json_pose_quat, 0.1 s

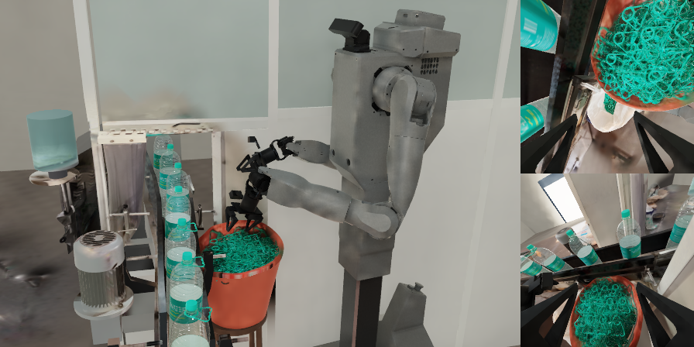R 449 -240 339, 94 1 -35, -11 -95 -30, 89. L 543 7 204, 34 -18 -92, -93 -24 -29, 84. Camera 1042 1644 1040, -32 -88 -34, -94 34 0
{"right": {"position": [0.449, -0.240, 0.339], "rotation": [0.093, -0.812, 0.130, -0.561], "gripper": 0.089}, "left": {"position": [0.543, 0.007, 0.204], "rotation": [0.036, -0.765, 0.614, -0.191], "gripper": 0.084}}

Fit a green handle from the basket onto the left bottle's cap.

{"right": {"position": [0.448, -0.240, 0.337]}, "left": {"position": [0.553, -0.018, 0.190], "rotation": [0.027, -0.747, 0.646, -0.151], "gripper": 0.083}}
